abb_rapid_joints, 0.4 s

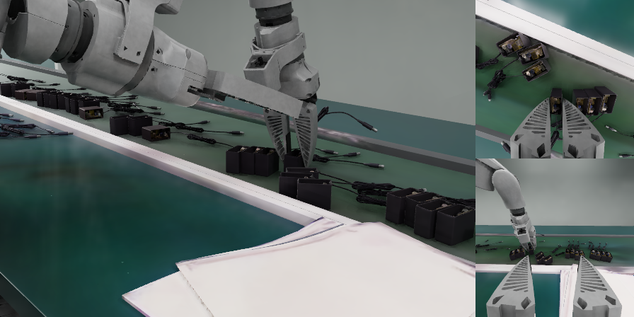R joints -128 3 8 -164 5 -17 6, 342 -248 184, 93 3 -36, 3 -100 0, 119. L joints -42 -4 120 -61 -1 0 -59, 585 -84 36, 26 2 -97, -36 93 -8, 28. Camera -120 -776 303, 61 74 -26, 77 -64 0
T_ROB_R: MoveAbsJ [-128.2,2.5,7.6,-164.2,5.0,-17.3,5.9], vmax, fine, tool0;
T_ROB_R: g_MoveTo 118.8;
T_ROB_L: MoveAbsJ [-41.7,-4.2,120.2,-60.7,-1.2,-0.4,-59.3], vmax, fine, tool0;
T_ROB_L: g_MoveTo 27.8;

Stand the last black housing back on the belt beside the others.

T_ROB_L: MoveAbsJ [-41.3,-4.5,120.6,-60.5,-0.8,0.1,-58.6], vmax, fine, tool0;
T_ROB_L: g_MoveTo 45.2;
